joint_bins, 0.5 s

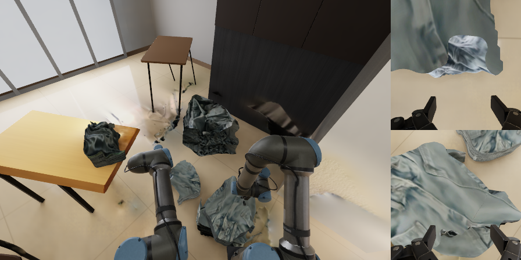R joints -93 -144 -124 -1 103 -94, 459 -324 327, 4 25 -97, 100 1 5, 87. L joints -74 -182 -55 -33 88 142, 741 303 115, -3 -4 -100, -81 59 0, 88. Camera -93 23 1515, 70 0 -72, 3 -100 3

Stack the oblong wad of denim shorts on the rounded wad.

160 100 152 143 123 210 255 128 128 128 128 128 128 255
